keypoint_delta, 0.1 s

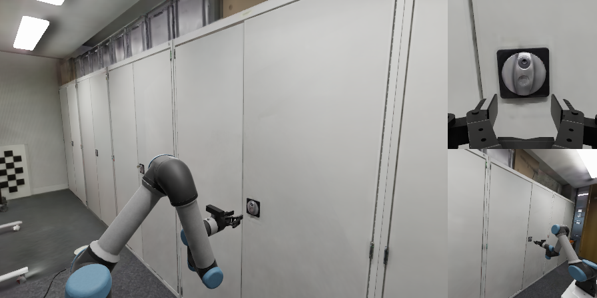R 59 488 1106, 71 0 70, 70 5 -71, 51. Camera 728, 0 14 99, 100 0 0

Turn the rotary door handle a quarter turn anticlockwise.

R493499493499498503505499496
